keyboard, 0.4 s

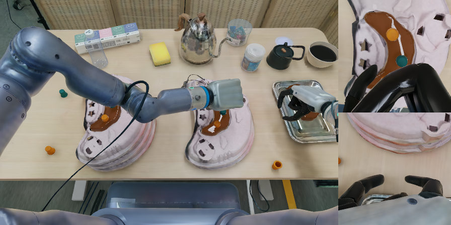R 352 611 369, -46 89 -5, -10 0 99, 33, tips 2 97 116, -10 124 142, -19 80 94, -33 81 77, -49 81 65. L 153 584 378, 3 99 10, 99 -5 12, 49, tips 17 90 121, 36 129 140, 34 77 90, 45 78 69, 61 79 61. Camera 700, -1 86 52, 100 1 0

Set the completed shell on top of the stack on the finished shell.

R> a46 f34 w15 e1 l1 z7 L> a33 w2 k12 q24 l1 z6
